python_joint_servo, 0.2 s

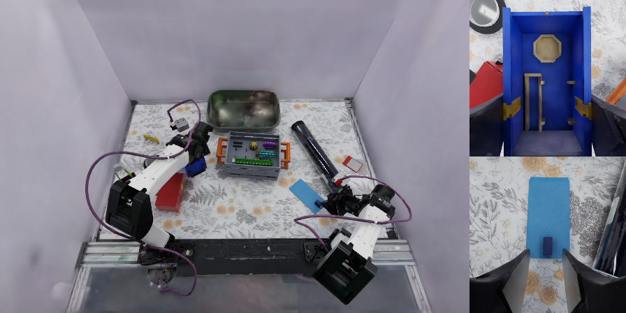R joints -42 46 27 -59 -57 -75, 171 -294 88, 64 55 -54, 65 -76 0, 40. L joints -27 87 69 -47 -36 -49, 335 227 148, 58 38 -73, 53 -85 -2, 82. Camera -196 38 975, 54 1 -84, 0 -100 -1
right.servo_j([-0.730, 0.806, 0.471, -1.024, -0.991, -1.310])
right.gripper.move(0.040)
left.servo_j([-0.463, 1.512, 1.210, -0.818, -0.631, -0.850])
left.gripper.move(0.082)

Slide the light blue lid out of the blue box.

left.servo_j([-0.435, 1.703, 1.439, -1.017, -0.819, -1.163])
left.gripper.move(0.059)
